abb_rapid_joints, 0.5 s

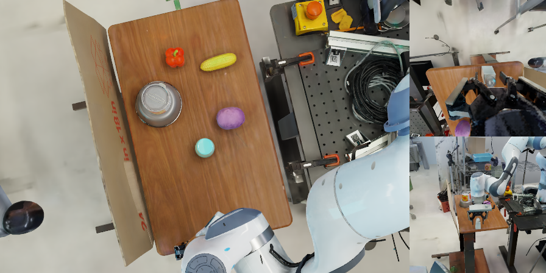R joints 29 45 -6 -96 6 140 112, 616 277 39, -1 0 -100, 100 -2 -1, 65. Camera 590 105 1156, -1 -7 -100, -98 18 0
MoveAbsJ [29.4,45.2,-5.9,-95.7,6.2,139.6,111.6], vmax, fine, tool0;
g_MoveTo 65.1;

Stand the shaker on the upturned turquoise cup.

MoveAbsJ [29.2,44.8,-5.7,-96.2,5.7,139.6,111.3], vmax, fine, tool0;
g_MoveTo 11.7;
